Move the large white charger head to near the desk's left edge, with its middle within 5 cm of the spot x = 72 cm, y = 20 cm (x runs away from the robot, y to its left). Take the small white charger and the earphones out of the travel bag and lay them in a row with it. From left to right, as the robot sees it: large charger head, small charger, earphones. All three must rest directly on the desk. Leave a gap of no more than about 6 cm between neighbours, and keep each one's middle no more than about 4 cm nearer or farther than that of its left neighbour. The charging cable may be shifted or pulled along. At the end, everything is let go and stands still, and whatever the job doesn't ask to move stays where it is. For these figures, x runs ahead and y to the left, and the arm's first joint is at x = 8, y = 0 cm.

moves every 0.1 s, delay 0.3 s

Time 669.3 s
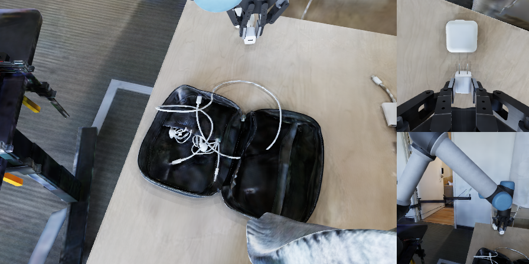C564 R531632377500600500600500506023

R499504500
R498504500
R498505500
R498505500
R499504500
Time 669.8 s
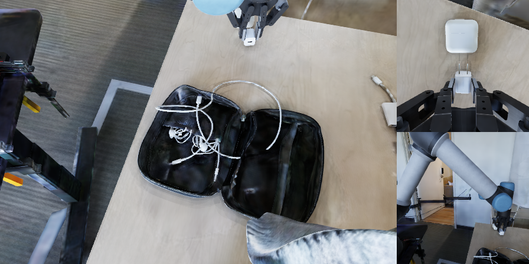C564 R531633377500600500600500506023

R498503500
R498502500
R499502500
hold
hold
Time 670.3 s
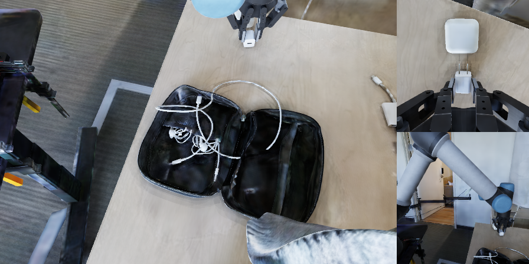C564 R531634377500600500600500506023

hold
R499499500500500500519
R499498500500500500519
R500497500500500500519
R500495500500500500511
R500485500
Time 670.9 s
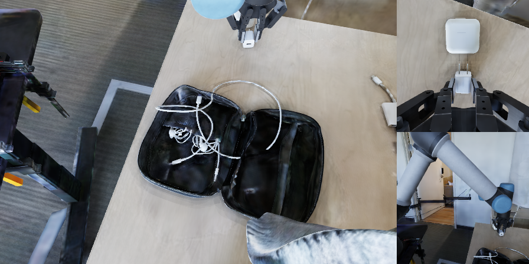C564 R530634377500600500600500506031

R501476500
R501467500
R502464500
R502462500
R502462500
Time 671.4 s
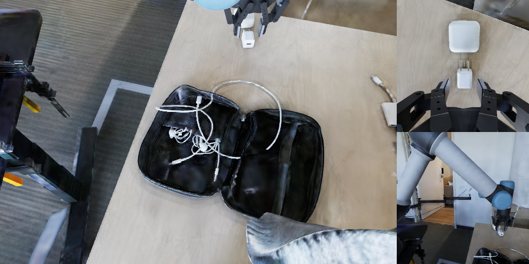C564 R530628377499600500600501506042

R502474500
R502486500
R502496500
R502497500
R502497500
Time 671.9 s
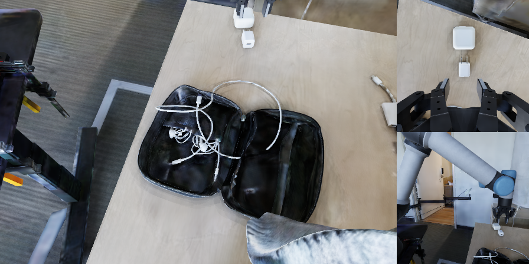C564 R530616377499600500600501506042

R501497500
R500498500
hold
hold
hold
R500500495
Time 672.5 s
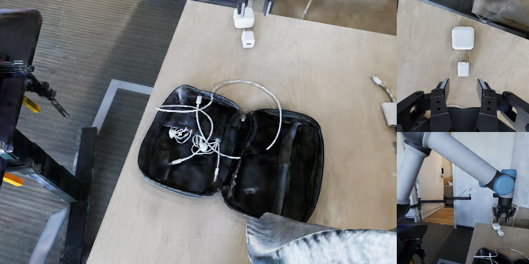C564 R530616377500600500600500506042

R500502483499497499500
R500506466498494498500
R497509449497491496500
R493511436496489496500
R488511425495488496500
R483512420493486496500
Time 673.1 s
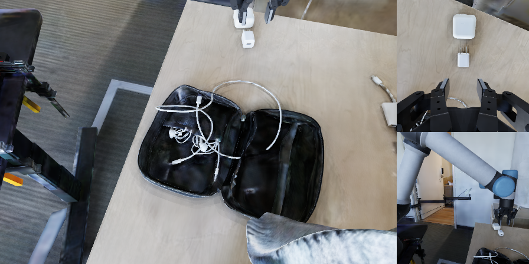C564 R530617363503600498599497514042

R477512417492486497500
R471511420491486498500
R467510424491487499500
R465509432491487499500
R465508440492488500500
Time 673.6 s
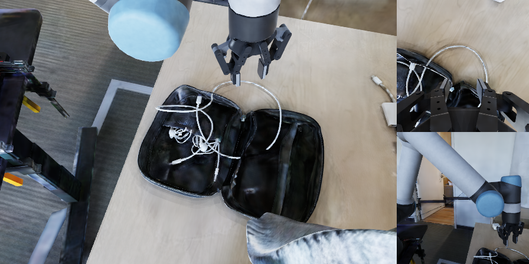C564 R521622327510599488593495535042

R468506452493490501500
R474504465494493501500
R483503479496496501500
R491502491
R496501498
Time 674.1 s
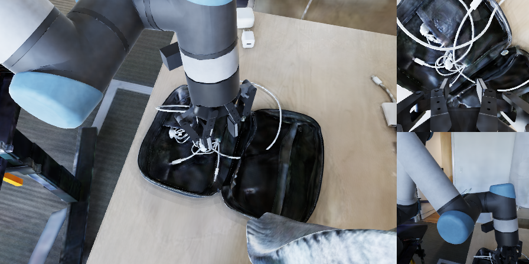C564 R509624305513597479587499550042

R498501501
R498502501
R498502501
R498502500
R498502500
R499501500
R499501500
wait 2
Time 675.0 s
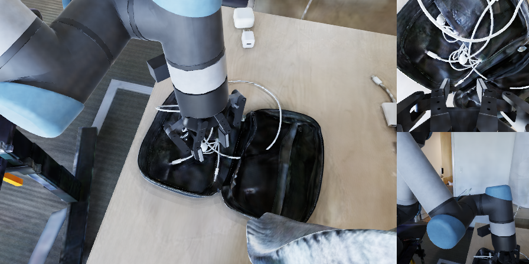C564 R506625302513597477586500551042

R500506500500500500483
R500510500500499500483
R499513500500499500485
R499512500
R499510500
R499509500
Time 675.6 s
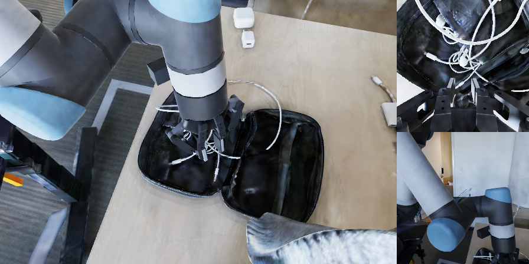C564 R506627302513597477586500551025

R499508500
R498509501
R499508501501499500500
R499507501
R499506500
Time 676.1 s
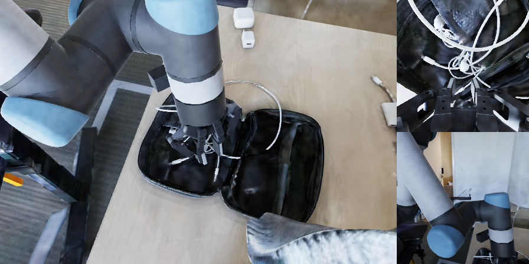C564 R506631302513597477586500551025

R498504502
R497503503
R497501504
R497500503
R498500503
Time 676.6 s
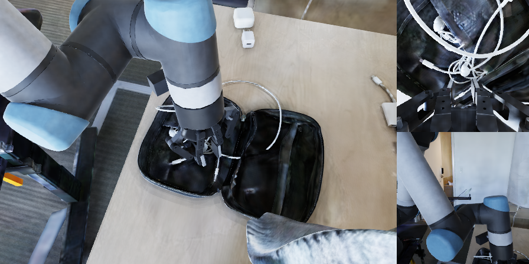C564 R506633303513597478585500552025

R498500503
R498500503
R498499503
R499499503
R499499503
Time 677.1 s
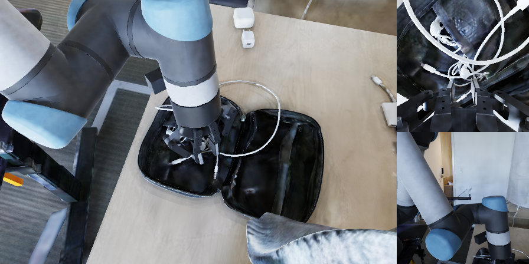C564 R504634304513597478585500552025

R499499503
R498499503
R498499503
R498499503
R499499503
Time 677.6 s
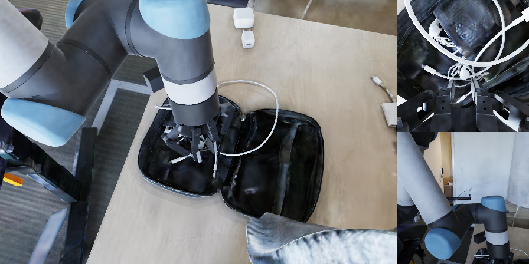C564 R504634305513597478585500552025

R499499503
R499499502
hold
hold
hold
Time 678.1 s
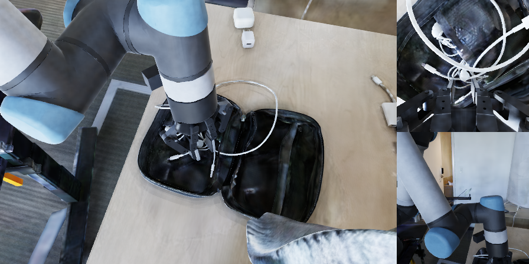C564 R503634306513597478585500552025

hold
hold
hold
hold
hold
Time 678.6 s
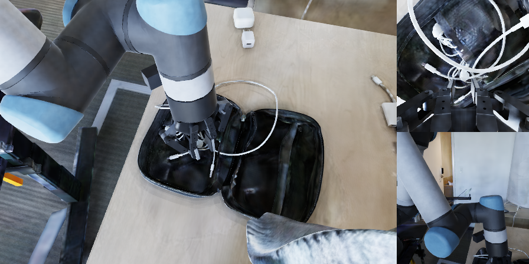C564 R503634306513597478585500552025

hold
R499500501
R499500502
R499500502
R499500502
R498500502500499500500
R498499502
R498499502
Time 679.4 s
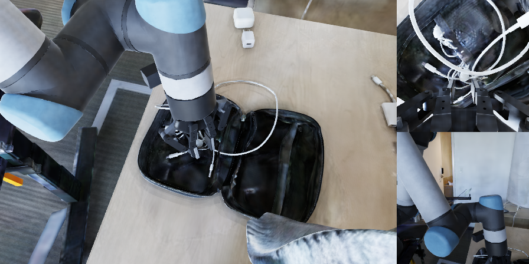C564 R503634307513597478585500552025

R499500503
R498501503
hold
hold
hold
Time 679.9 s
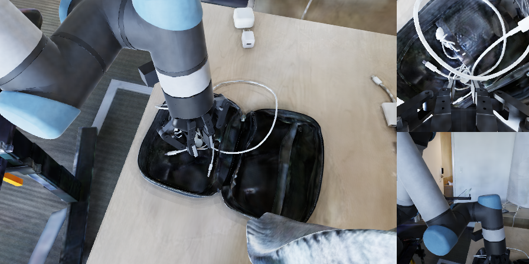C564 R502633308514597478585500553025

hold
R500500500500499500474
R500500500500499500474
R500500500500500500476
R500500500500500500484
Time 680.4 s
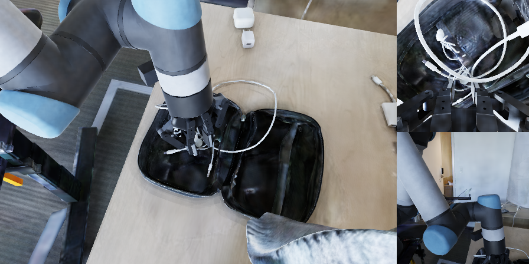C564 R502633308514597478585500553024

R500500500500500500484
R500500500500500500484
hold
hold
hold
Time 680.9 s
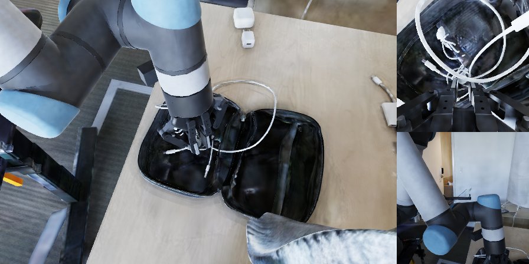C564 R502633308514597478585500553016

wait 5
R503499494
R505498489
R506498488499500500490
R505491487492500496490
R506483484485500491490
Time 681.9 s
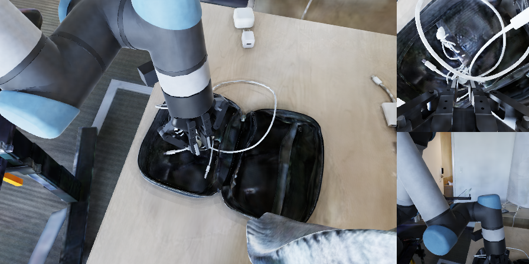C564 R502633306514597478585500553016

R507476483481500488490
R508475485481500488490
R509477492483500489490
R509479497484501490490
R516468510484501490490
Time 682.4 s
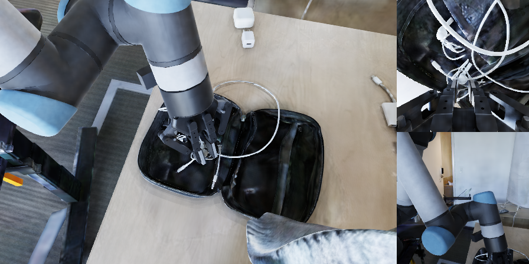C564 R505625299526587459585500553016

R522455519483501490490
R524453522489500494490
R521459518496500497490
R513476510
R506489505
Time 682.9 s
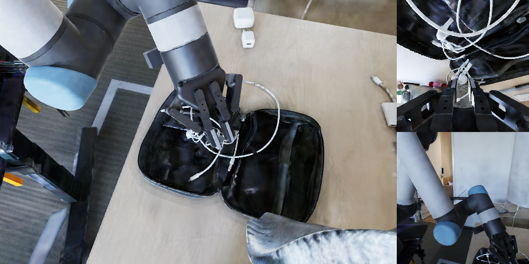C564 R513608304537570439585501552016

R501498500
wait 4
R506503507501497502490
R519512524504490507490
R534525550509481513490
R543535574514473518490
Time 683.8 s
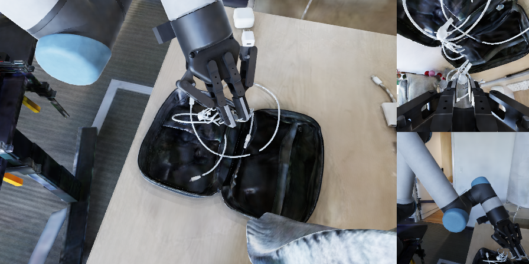C564 R517604308537571440584501554016

R542539591517469521490
R533536598518468521490
R522530595517470520490
R512522580514476516490
R506513553509485511490
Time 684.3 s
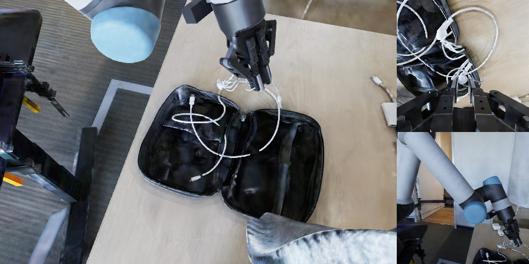C564 R533617339534590471556505582016

R501507524504494505490
R500503506
R500502500
R500502500
R499503500
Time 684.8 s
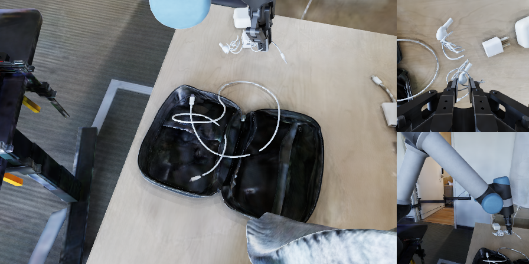C564 R536623361524597490536500593016

R499503500
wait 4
R500505500
R500509500
R500511500
R499510500
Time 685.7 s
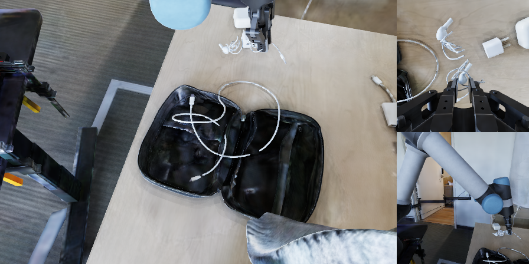C564 R536624361524597490536500593016

R499509500
R499508500
R499507500
R499507500
R499507500
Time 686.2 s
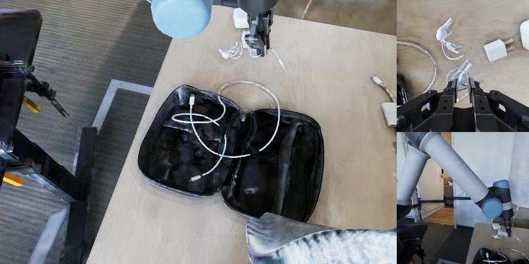C564 R536628361524597490536500593016

R500506500
R499506500
R499505500
R500504500
R500504500
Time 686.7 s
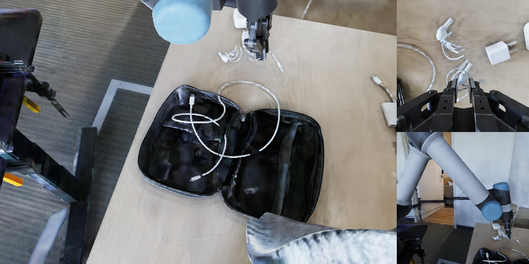C564 R536630361524597490536500593016

R500504500
R500503500
R500503500
R500503500
R499503500
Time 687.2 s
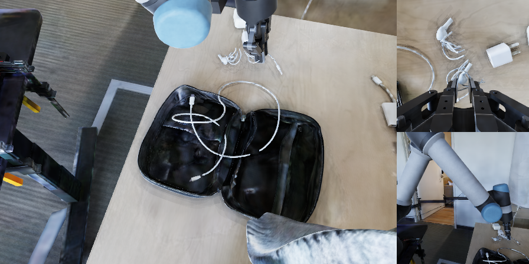C564 R536632361524597490536500593016

R499503500
R499503500
R500504500
R500503500
R500503500
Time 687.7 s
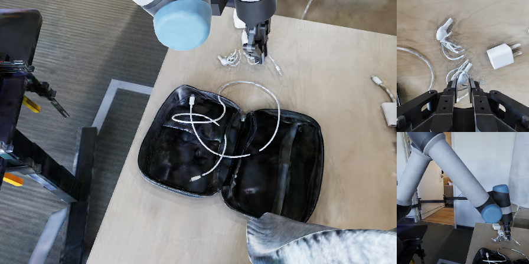C564 R536633361524597490536500593016

R500502500
R500502500
hold
hold
hold
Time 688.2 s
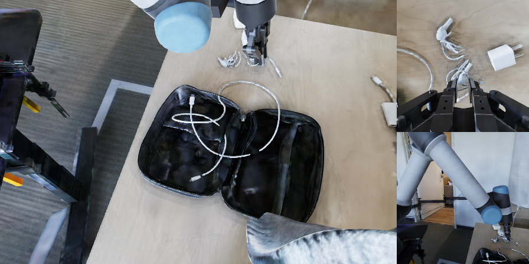C564 R536634361524597490536500593016

R499500500500500500520
R499499500500500500520
R500497500500500500520
R500495500500500499510
R500485500
R501476500
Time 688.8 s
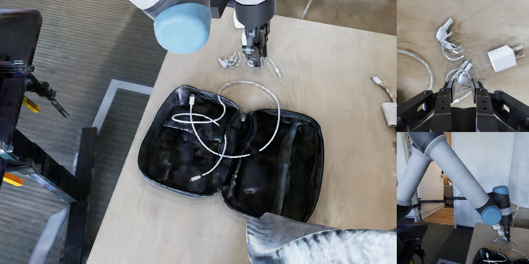C564 R536634361523597490536501593036

R501465500
R502459500
R502455500
R502455500
R502470500
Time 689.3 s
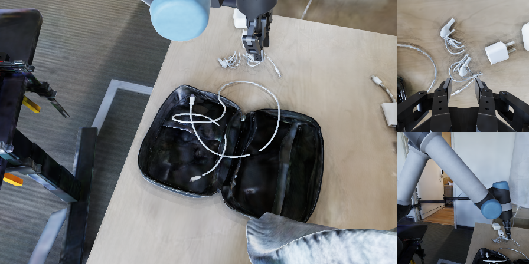C564 R535625361524597490536500593036

R502485500
R502496500
R502496500
R502496500
R501497500
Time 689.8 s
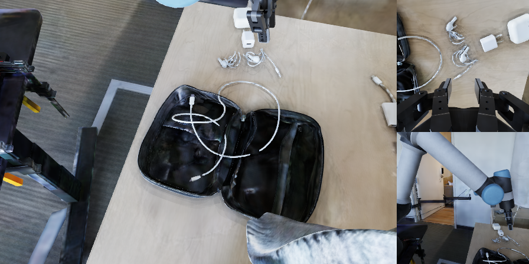C564 R535614361524597490536500593036

hold
hold
hold
hold
hold
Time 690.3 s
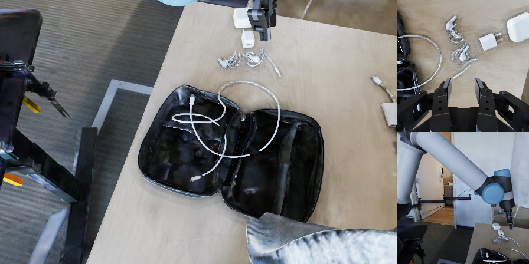C564 R536613361524597490536500593036

hold
hold
hold
hold
hold
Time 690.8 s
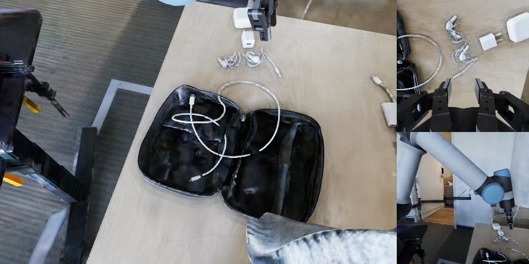C564 R536613361524597490536500593036

hold
hold
hold
hold
hold
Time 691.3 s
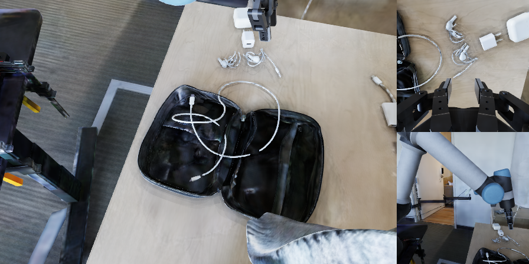C564 R536613361524597490536500593036

done
